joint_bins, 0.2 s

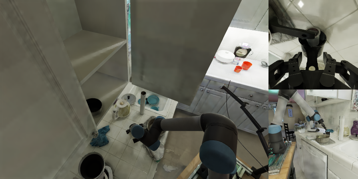R joints -160 -67 113 -158 -115 -151, 570 237 103, 47 -28 -84, 29 94 -15, 48. Camera 156 572 1096, 54 -44 -72, -63 -77 0

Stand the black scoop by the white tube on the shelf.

128 128 128 128 128 128 143
